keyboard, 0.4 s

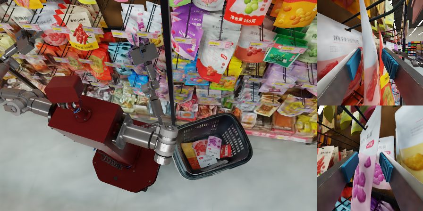R -208 958 849, -32 -47 82, 93 1 37, 40. L -777 953 920, 88 -31 36, 38 1 -92, 39. Base. Head 19 26. Camera 2044, -8 92 39, 100 9 0

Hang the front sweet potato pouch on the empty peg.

R> a3 f2 s4 q3 x36 L> d3 f1 s7 e2 x36
